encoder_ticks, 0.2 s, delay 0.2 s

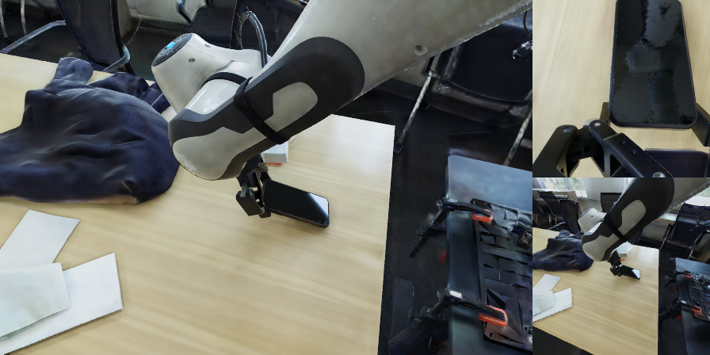R joints 31 48 -33 -98 22 116 -26, 567 1 44, -36 -10 -93, -24 97 -2, 76. Camera 444 392 578, 20 -63 -75, -95 -30 0
2401,2595,1667,935,2295,3365,1750,76

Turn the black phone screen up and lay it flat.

2402,2524,1685,754,2408,3609,1741,36
